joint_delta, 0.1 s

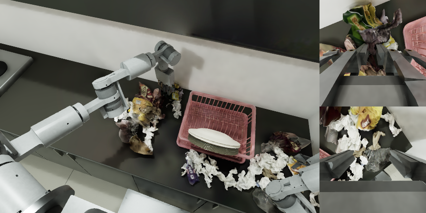R joints 141 -93 -39 -111 -51 138 -15, 399 -492 162, 0 -3 -100, -70 -71 2, 74. L joints 7 96 -38 -9 -58 75 -13, 689 179 99, 14 -7 -99, -31 -95 2, 18. Camera 15 -10 981, 53 18 -83, 33 -94 0

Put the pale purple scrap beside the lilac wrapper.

L490516495539499490516497
